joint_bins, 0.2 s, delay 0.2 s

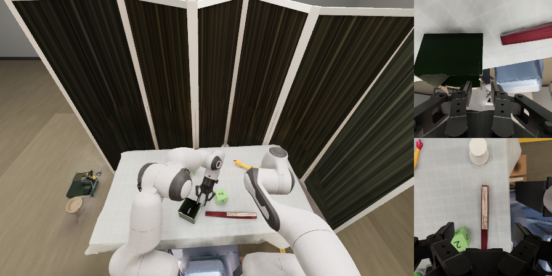R joints -1 -40 0 -153 0 113 46, 331 -248 300, -2 0 -100, -100 2 2, 85. L joints -8 34 -22 -106 5 85 -56, 354 50 110, -74 32 -60, -39 -92 -1, 30. Camera -107 33 1150, 70 0 -72, 2 -100 3

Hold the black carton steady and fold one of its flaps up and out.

128 128 128 128 128 128 128 255 128 128 128 125 128 131 128 89
